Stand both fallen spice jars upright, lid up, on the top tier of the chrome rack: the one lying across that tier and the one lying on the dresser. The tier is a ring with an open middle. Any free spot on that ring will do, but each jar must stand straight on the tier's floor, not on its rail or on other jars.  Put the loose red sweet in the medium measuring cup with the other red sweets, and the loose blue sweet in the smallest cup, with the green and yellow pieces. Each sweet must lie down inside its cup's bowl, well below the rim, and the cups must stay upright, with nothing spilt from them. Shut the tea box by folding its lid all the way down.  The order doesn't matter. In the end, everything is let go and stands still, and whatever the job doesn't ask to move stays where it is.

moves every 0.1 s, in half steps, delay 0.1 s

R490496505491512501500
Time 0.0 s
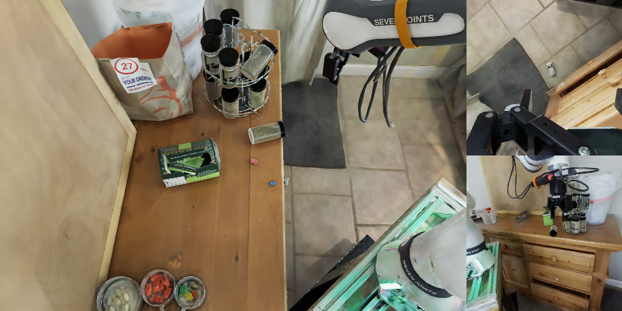C562 R571657388519598500437513423088e609545289

R477494508480526501500
R466490515471538502500
R460486525468542500500
R457486533466544500495
R456488535464546499495
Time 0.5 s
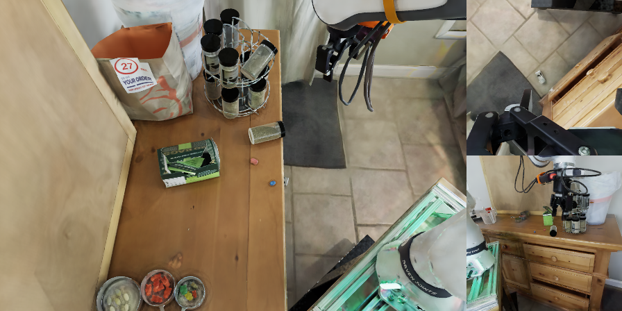C562 R568656387517598488428504431088e606546294

R456488536464546499494
R456488536464548499500
R458486537464548499500
R458486537463546501500
R458484537463546501500
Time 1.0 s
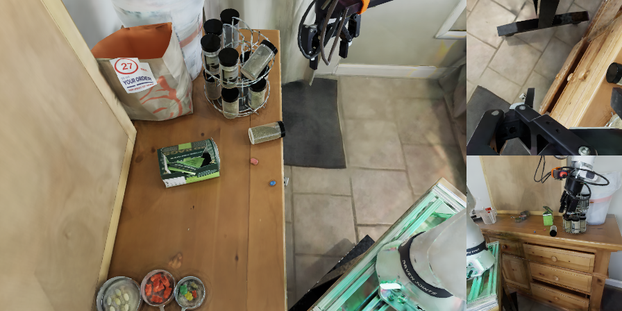C562 R560654390509592462411490456081e596551310

R456484536463546501500
R456484536464546499494
R456484535464546499494
R456482535464546499489
R456482535464546499493
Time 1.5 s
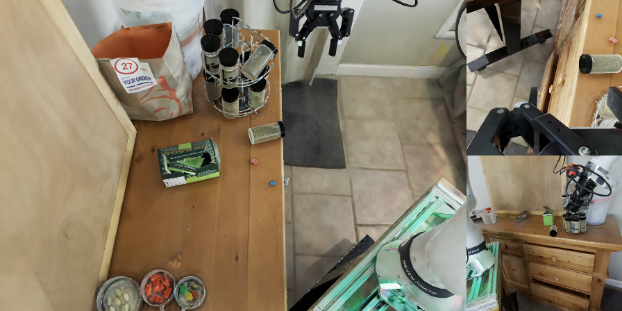C562 R553652393495582443403483485074e591558325

R456480536464546499495
R458480535464546499500
R458480535463544501500
R458482535463544501500
R458482535463544501500
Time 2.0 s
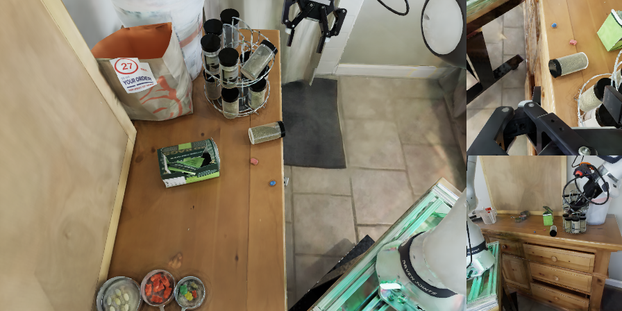C562 R546650396478570432403482513069e589566335

R461480534462544498500
R462480532462544498500
R462478532462544498500
R473482526473530498500
R476482523475528499500
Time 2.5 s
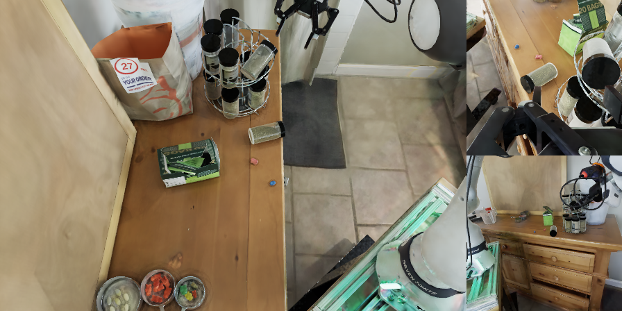C562 R538648401456553428411487545069e591573343

R477482521477526499500
R476480518477526499500
R483484515481520499500
R487484512481518499500
R485484511480518501500
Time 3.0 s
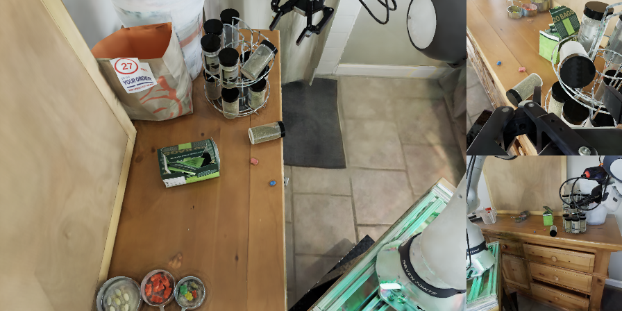C562 R534647404445545429419493558069e592575345

R483484511480522501500
R483486511478522502500
R488488508482518502500
R493492506487514501500
R497492503489510500500
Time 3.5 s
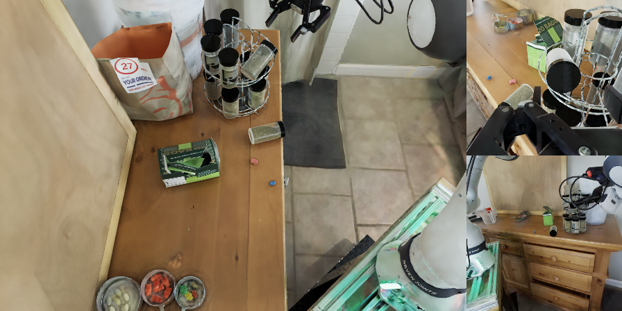C562 R531646405439539431425497566069e593576346

R497492501492508499500
R497492501494506500500
R497492501496506500500
R497494501
R500494500
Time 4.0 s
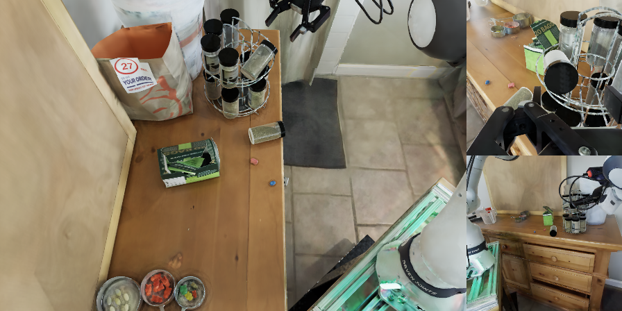C562 R531645406437537432427499568069e593576346

R500496500
R498496499
R499496497
hold
hold
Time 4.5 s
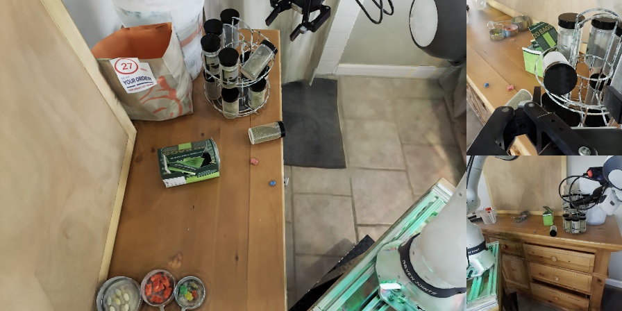C562 R531645406436536432427500569069e593576346

hold
hold
hold
hold
hold
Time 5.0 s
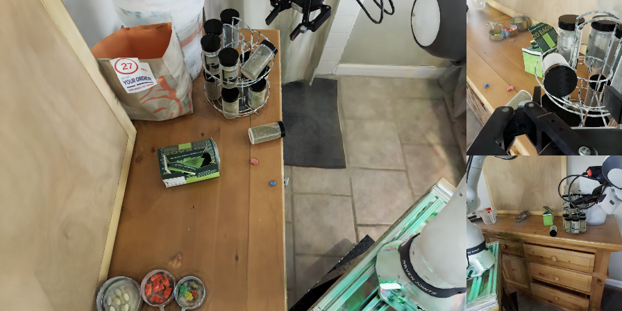C562 R531644406435536433428500569069e594576345

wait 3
R503504493498494499500
R506506485497490501500
R498512478497490501500
R493516469498492499500
R487520463498492499500
R483522461500494500500
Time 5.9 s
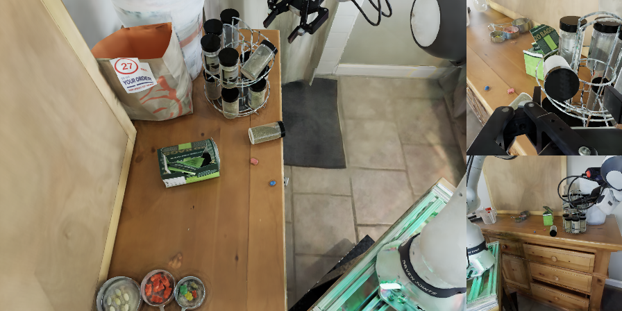C562 R529645404436535431427501568069e593575345

R486518469503494499500
R488516472504496500500
R491514473506496500500
R492512476506496500500
R495510479506496502500
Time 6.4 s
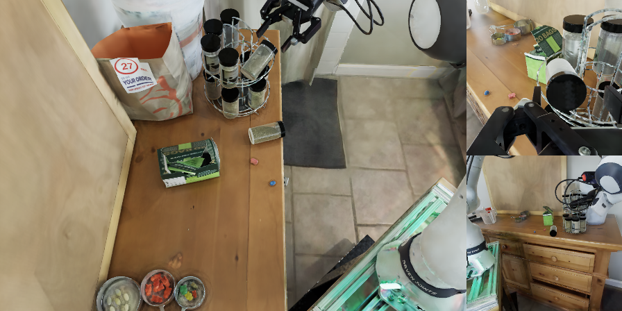C562 R525648399437534430426502568069e591574344

R497510481506496502500
R497512481504496501500
R497512481504496501500
R495512481504496501500
R495510485506496502500
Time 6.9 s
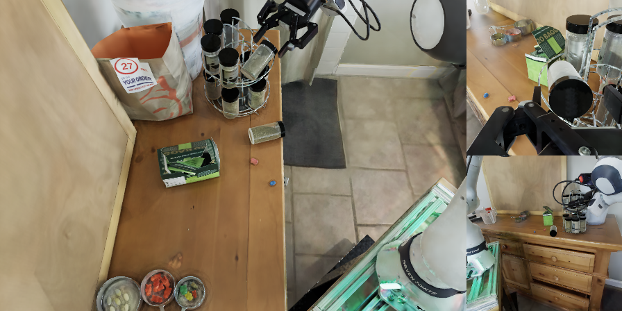C562 R523649396437534430426502567069e591573342

R498508489506496500500
R500504494506496500500
R504504495506496502500
R505504498506496502500
R505504498
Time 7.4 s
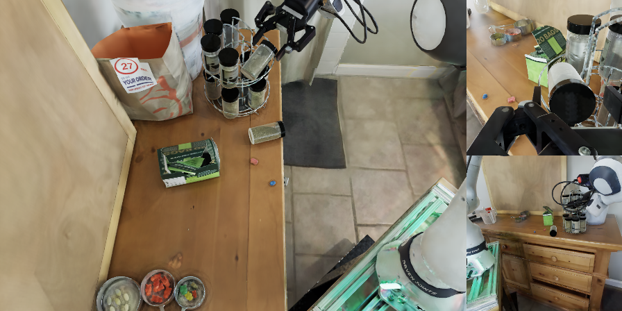C562 R522649395437534430426502567069e590572341

R505504498
R505504498
R504502500
hold
hold
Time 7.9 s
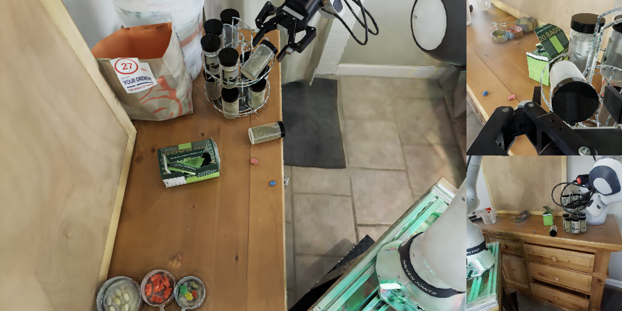C562 R523650394438535430425500566069e590572341

hold
hold
hold
R500500500498500499460
R500500500498500499460
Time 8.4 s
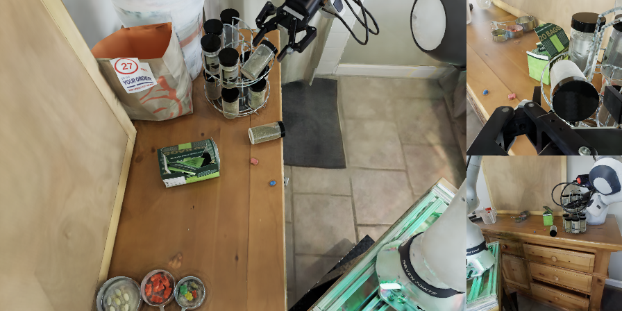C562 R523650394438536430425500566067e590572341

R500500500498500499460
R500500500498500499460
R500500500498500499460
R500500500498500499460
R500500500498500499460
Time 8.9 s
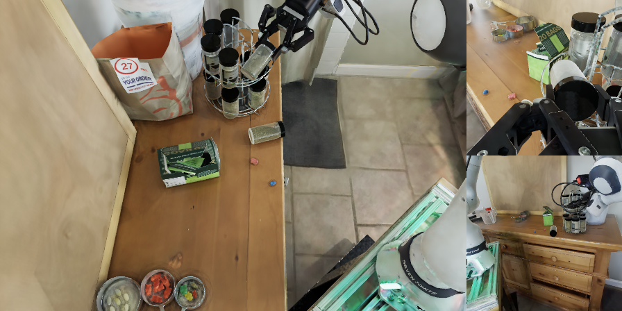C562 R523650394438536430425500566045e590572341

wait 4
R499496502
R500492504
R503480510504500495490
R506468513509500493490
R508448514518500486490
R507432516526500478490
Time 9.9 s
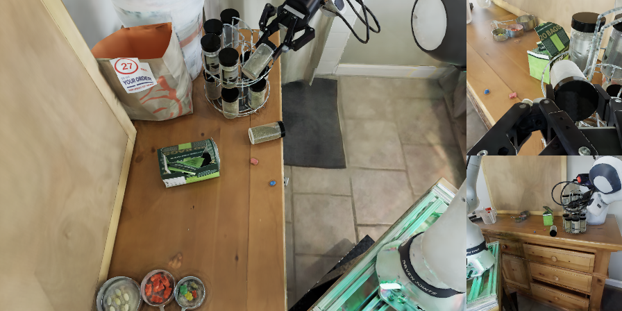C562 R524649395439537430425500566045e590571340

R502420511534502473490
R497414507538502470490
R511422511541504467490
R527434513540508464490
R546450520538512463490
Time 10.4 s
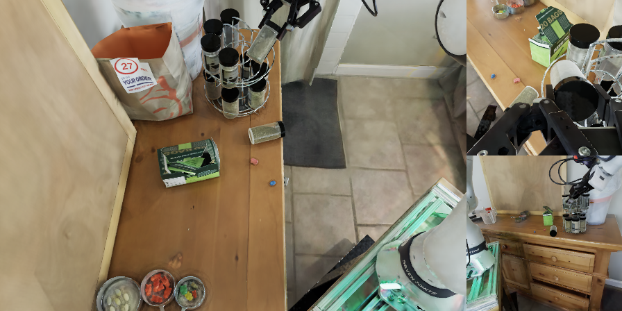C562 R525636397448561440424501565045e591562330

R557460524537514465490
R553470525535516464490
R542476525535516464490
R521484519535516464490
R500490515537514465490
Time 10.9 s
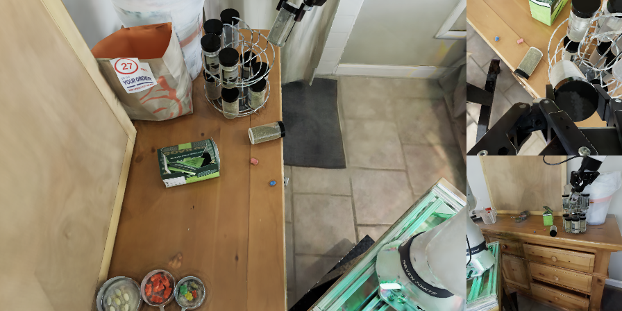C562 R535629403463584459430504571045e594554319

R477500510537514465490
R461506506537512465490
R447512503534512468490
R444514502531510471490
R450514502527510476490
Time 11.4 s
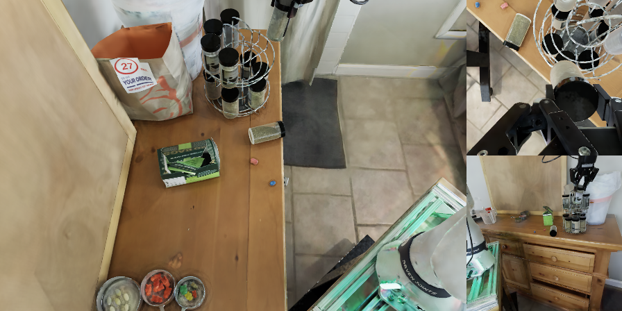C562 R532629406481596480436503577045e594551311

R467508502518506486490
R475506503515506489490
R479504505514506491490
R478504506514504492490
R473504502512504492490
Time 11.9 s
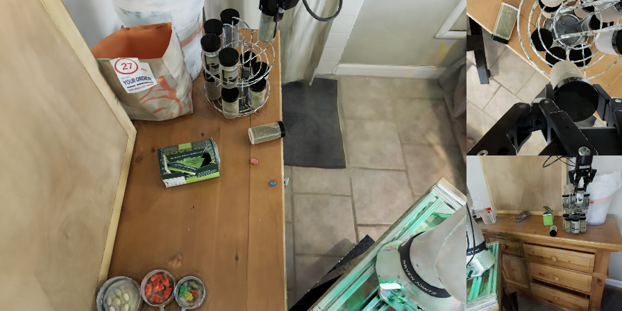C562 R525632406493599493440502580045e591551309

R473504502512502492490
R473506504512502492490
R472508506512502492490
R476508506508502495490
R481506505505500498490
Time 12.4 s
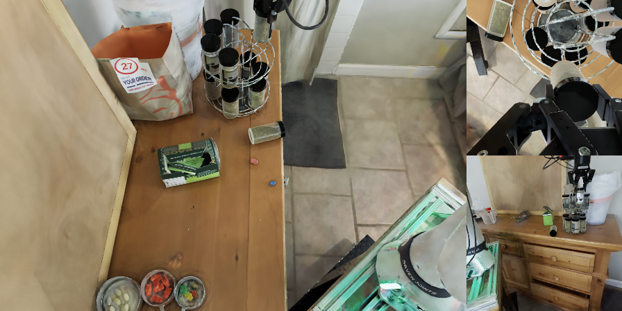C562 R522632406499600499442501581045e590551309

R486504508
R490502509
R490502509
R490502509
R491502507
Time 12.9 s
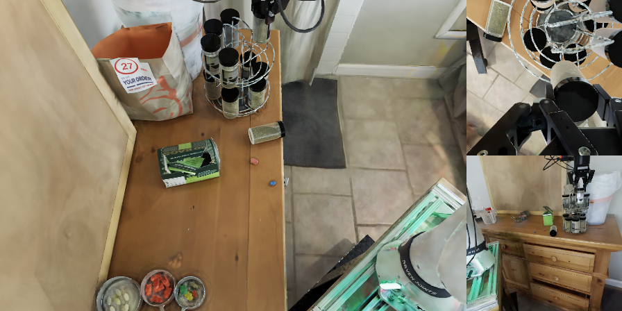C562 R521633406500600500442500582045e589552309

R492502505
R496500505
R499498504
R500498504
R500496504
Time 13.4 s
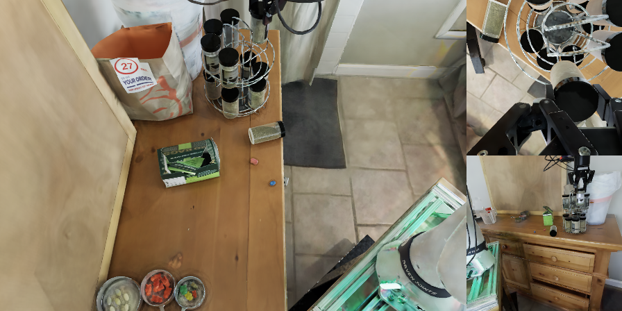C562 R520633406500600500442500581045e589552309

R499496502
R497498501
hold
hold
hold
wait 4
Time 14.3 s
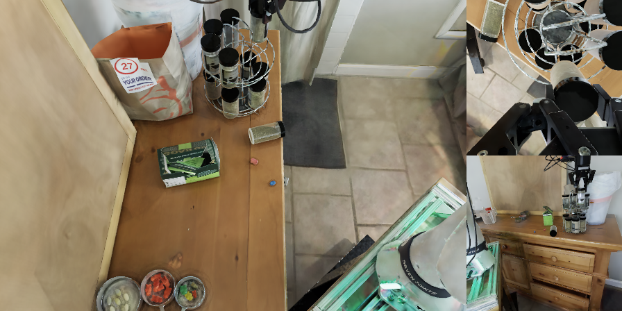C562 R520633407500600501442499581045e589552309

R501504498
R498510499
R498516499
R498520499
R498522499
R498522499
R498522499
R501524498
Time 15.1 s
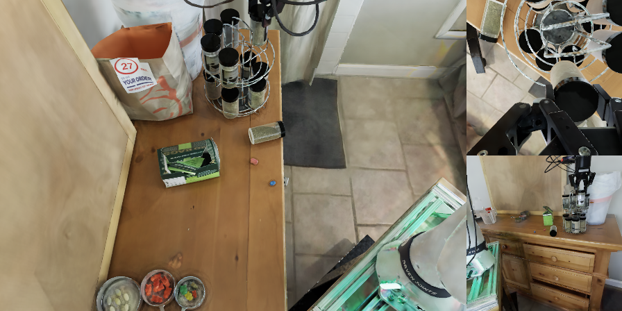C562 R520636407501600500442501581045e588553310

R501528496
R502532494
R502532494
R502530494
R503528493
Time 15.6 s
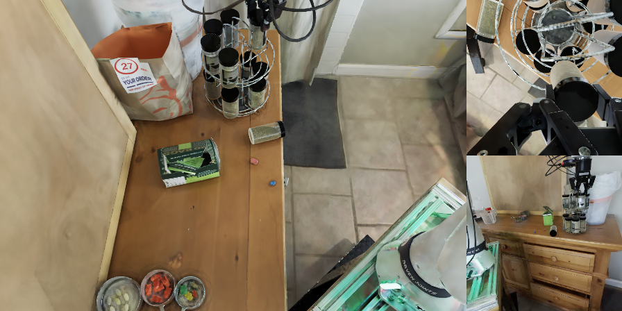C562 R520640407501600500442501581045e587553311

R503528493
R503526493
R503520493
R503514493
R503510493
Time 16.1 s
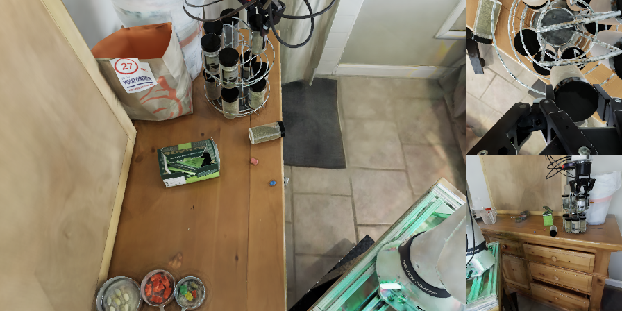C562 R520643407501600500442501581045e586553312

R503508493
R504506491
R504502491
R504502489
R504502491
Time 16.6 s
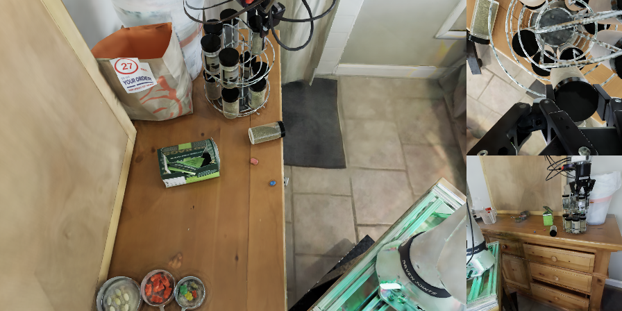C562 R519644408500600501442499581045e587553311

R503502493
R500502494
hold
hold
hold
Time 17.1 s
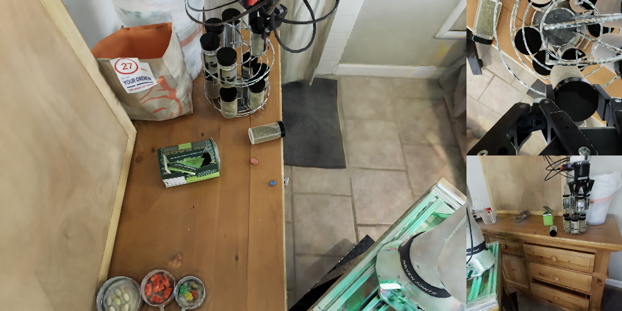C562 R520644407500600501442499581045e588553310

hold
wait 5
R497502501500500500518
R499502502500500500518
R499502502500500500518
R499500504500500500511
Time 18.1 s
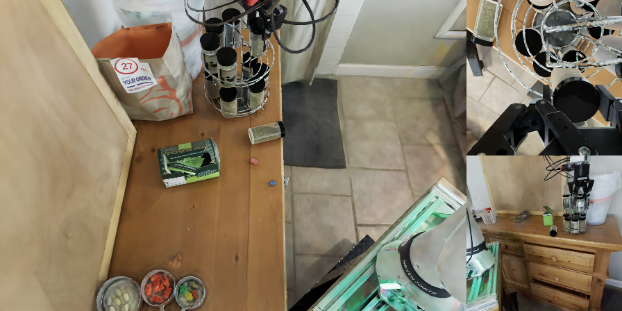C562 R520644406500600500442500582056e588553310

R500496506
R499494508
R499494508
R500494506
R500494506
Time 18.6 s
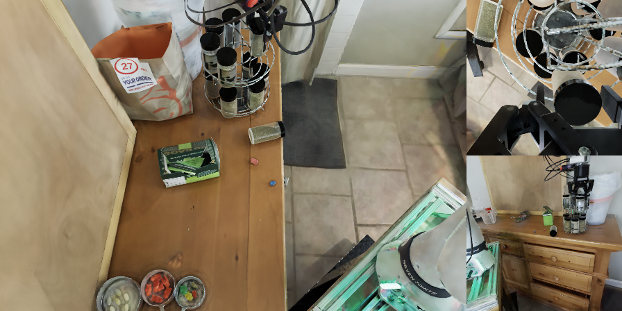C562 R520645406500600500442500582062e588553310

R500494506
R500496504
R502498505
R503452503
R504406501
R518396488495502507506
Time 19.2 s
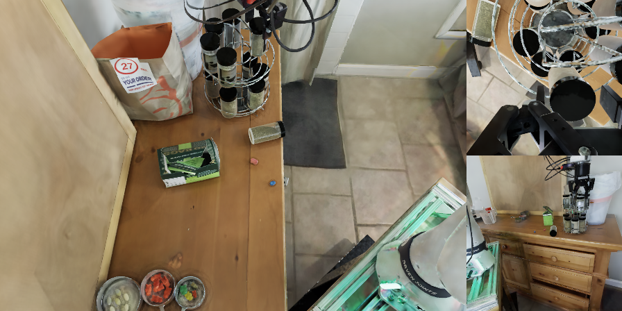C562 R519642407499600501442499582062e588552310

R536402473492504514506
R559448454487506523505
R577488440482508529500
R582518433482506529500
R582538427483508532500
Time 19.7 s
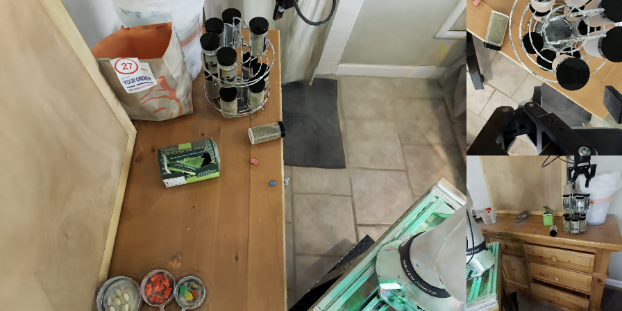C562 R525629405488599496446497584068e594550306

R576548422484508537500
R563544426487508534500
R557554426486508535500
R551560425485510537500
R539556434489508532500
